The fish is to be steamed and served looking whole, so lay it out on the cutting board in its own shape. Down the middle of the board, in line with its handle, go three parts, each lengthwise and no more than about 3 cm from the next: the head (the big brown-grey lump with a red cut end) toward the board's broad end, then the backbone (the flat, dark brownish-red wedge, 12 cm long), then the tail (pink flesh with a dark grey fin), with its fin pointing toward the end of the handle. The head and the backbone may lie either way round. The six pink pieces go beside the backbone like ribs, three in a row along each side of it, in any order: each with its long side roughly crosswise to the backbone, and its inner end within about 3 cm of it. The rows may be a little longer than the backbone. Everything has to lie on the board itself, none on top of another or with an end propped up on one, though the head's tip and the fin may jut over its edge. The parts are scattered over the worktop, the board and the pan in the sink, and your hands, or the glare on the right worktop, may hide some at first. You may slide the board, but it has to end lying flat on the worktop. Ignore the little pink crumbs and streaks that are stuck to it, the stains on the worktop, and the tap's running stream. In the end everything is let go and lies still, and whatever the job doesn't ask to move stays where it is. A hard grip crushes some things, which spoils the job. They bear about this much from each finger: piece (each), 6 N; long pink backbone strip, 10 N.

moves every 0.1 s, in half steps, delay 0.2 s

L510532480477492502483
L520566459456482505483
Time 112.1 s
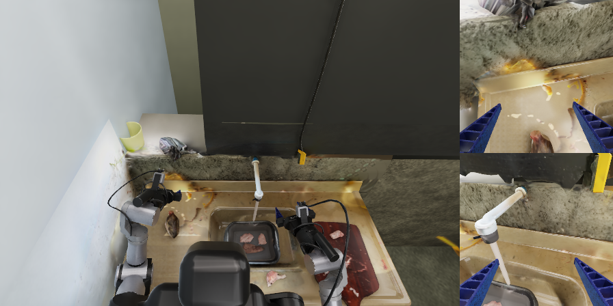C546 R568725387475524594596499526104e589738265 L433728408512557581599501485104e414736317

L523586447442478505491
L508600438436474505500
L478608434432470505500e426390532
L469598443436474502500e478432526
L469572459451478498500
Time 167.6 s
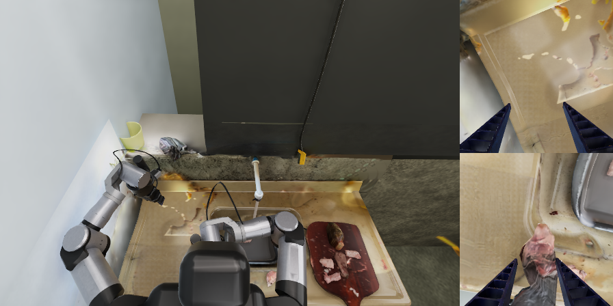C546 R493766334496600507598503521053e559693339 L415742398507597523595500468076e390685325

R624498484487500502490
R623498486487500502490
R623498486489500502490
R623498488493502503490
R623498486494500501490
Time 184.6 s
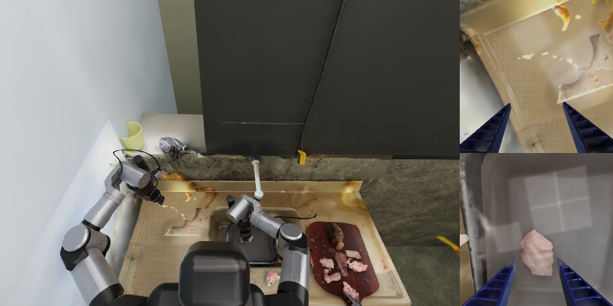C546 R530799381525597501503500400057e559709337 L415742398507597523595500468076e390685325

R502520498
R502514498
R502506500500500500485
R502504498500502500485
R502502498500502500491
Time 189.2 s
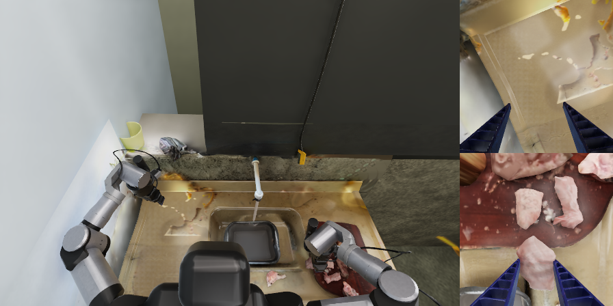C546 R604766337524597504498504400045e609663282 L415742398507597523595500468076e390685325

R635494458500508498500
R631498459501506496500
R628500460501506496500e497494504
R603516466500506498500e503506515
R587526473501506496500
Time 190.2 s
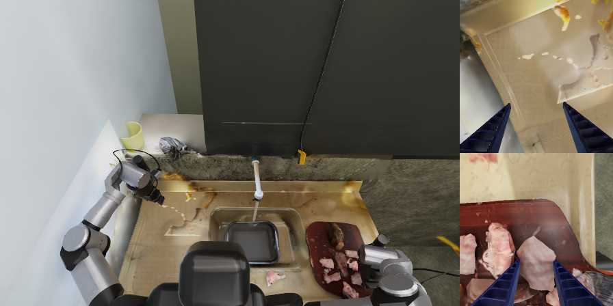C546 R649773324525597504493506400045e608660278 L415742398507597523595500468076e390685325

R503504495498500500509
R500500498498500500506
hold
hold
hold
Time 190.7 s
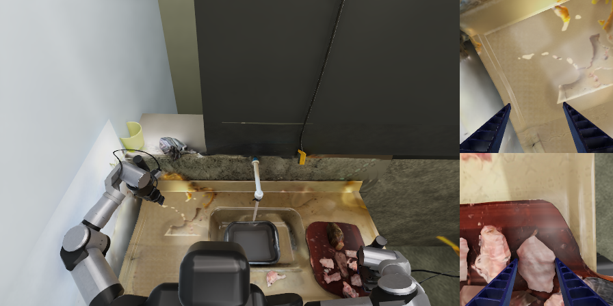C546 R649775323526596503493505400053e609661278 L415742398507597523595500468076e390685325

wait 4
R500474500
R500448500
R458444518501494504508
R408456531500486510508
R375478542499480514505
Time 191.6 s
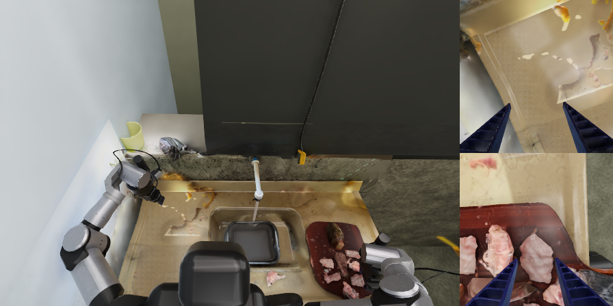C546 R647767323526597503493504400056e607658277 L415742398507597523595500468076e390685325

R371492543499478514500
R364502538499476516500
R363504532497478514500
R361504521497478514500
R358504514497478516500
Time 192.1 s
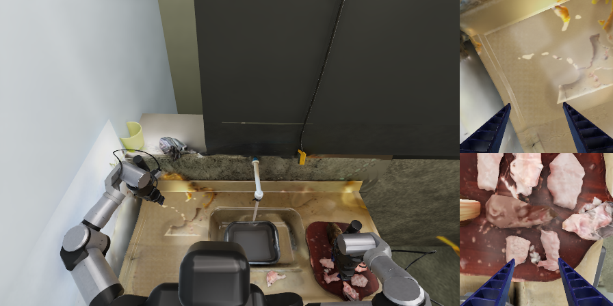C546 R617764332514599504509503400060e606656276 L415742398507597523595500468076e390685325

R360504498495478513500
R359502492495478513500
R363504481495478513500
R366506475495478513500
R381510474494480511500
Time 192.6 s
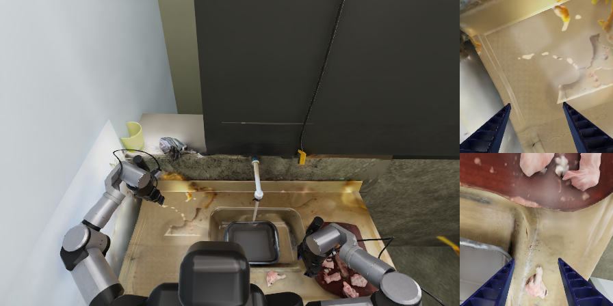C546 R581766333501600502527501404060e608662282 L415742398507597523595500468076e390685325

R396514479496482509500
R427524485496488507500
R453534489497490505500e503560525
R481522494e504540511
R493506496
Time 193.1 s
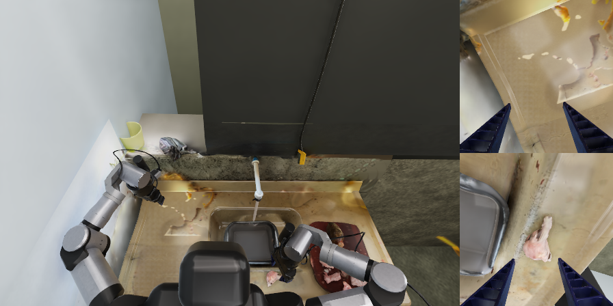C546 R556770328493600497540500409060e610674291 L415742398507597523595500468076e390685325

hold
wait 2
R500518498
R499534496
R497538493
R501534496
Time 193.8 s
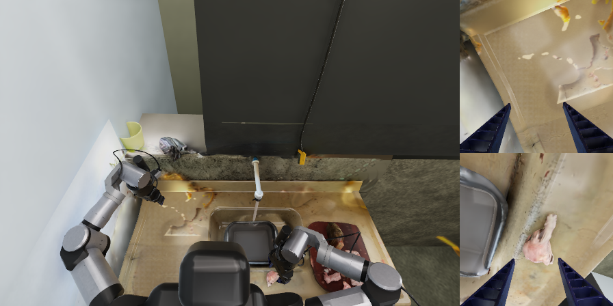C546 R554774328492600497542501409060e610679293 L415742398507597523595500468076e390685325

R500524498
R500514498
R500506500500500500481
R500504500500500500481
R500502500500500500489
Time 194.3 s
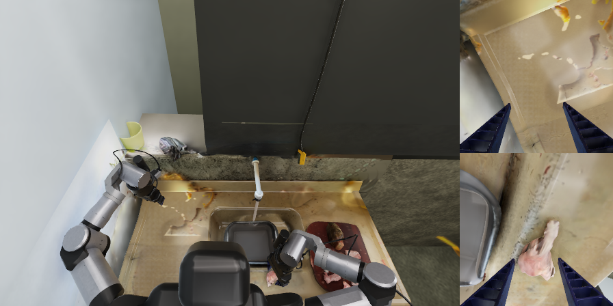C546 R554780327492600497542500409057e610683294 L415742398507597523595500468076e390685325

hold
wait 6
R500482500
R500464500
R509440506
R516426509
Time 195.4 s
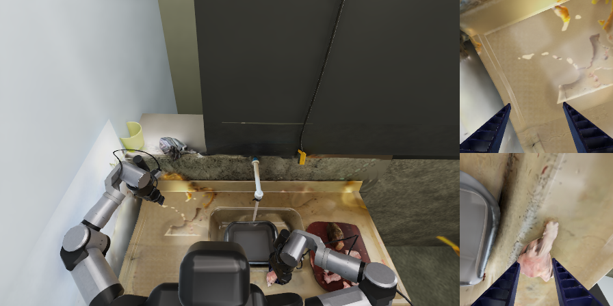C546 R554777327492600496541500409044e610681293 L415742398507597523595500468076e390685325

R512454511
R503486507
hold
hold
R528496514500506500500
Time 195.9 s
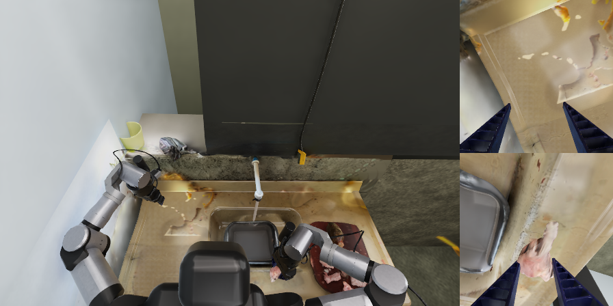C546 R556768328492600497541500409044e610673290 L415742398507597523595500468076e390685325

R556494527500512500500
R589494544500522500500
R600494549500526500500
R612494553500530498500
R612494551500528498500
R616496552500528498500
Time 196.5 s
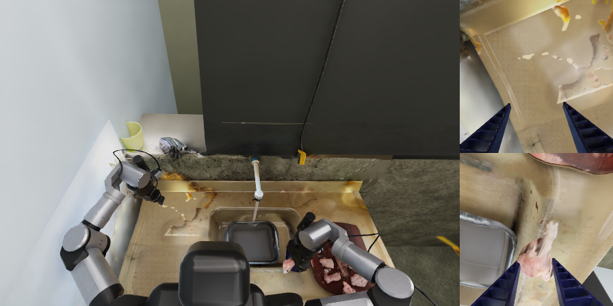C546 R574766337491600498528500404044e610669287 L415742398507597523595500468076e390685325

R614496551500530500500
R607500548500528500500
R600502549500526500500
R580514540500522500500
R564526535502518500500
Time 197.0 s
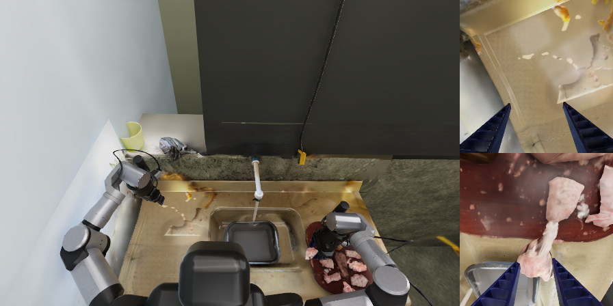C546 R602766349491600499504500400044e610674289 L415742398507597523595500468076e390685325

R533532517500508500500
R511532504
R500526502
R502524498e500520498
R502514498500500500509e501516496
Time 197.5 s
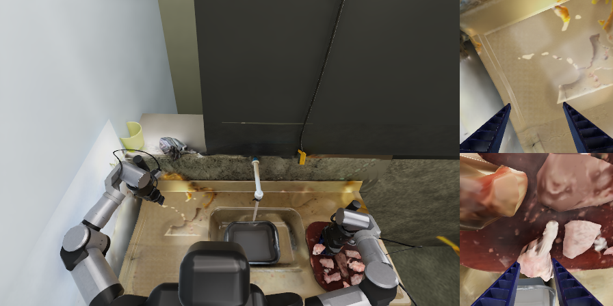C546 R612772355491600500495500400044e610683295 L415742398507597523595500468076e390685325

R498502502502500500509
R500500502502500500506
hold
hold
hold
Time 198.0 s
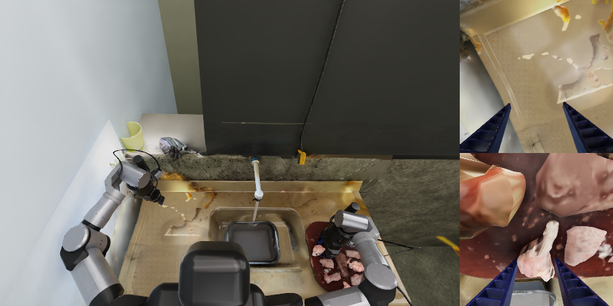C546 R613775355491600500495500400052e610684294 L415742398507597523595500468076e390685325

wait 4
R500470500
R500440500
R522412494499500494500
R540402486498500487500
R555400480501500484500
R560406477501498484500
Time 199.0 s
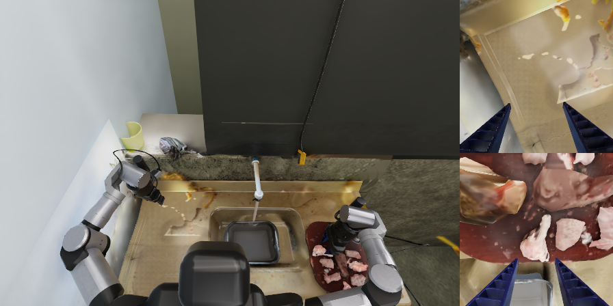C546 R616762353494600500495500400052e610678293 L415742398507597523595500468076e390685325

R556420477498498487500
R553430482498500487500
R542446486500500490500
R533454488502500492500
R518476491
